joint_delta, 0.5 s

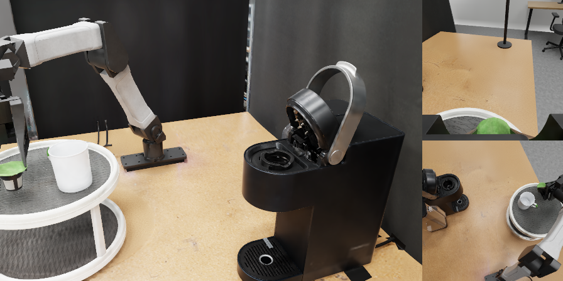R joints -58 116 114 -49 -63 -48, 365 -330 252, 91 23 -36, 24 -97 0, 43. Camera 1026 -206 603, -83 32 -45, 35 93 1

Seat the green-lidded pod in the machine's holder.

R593463518483526556494
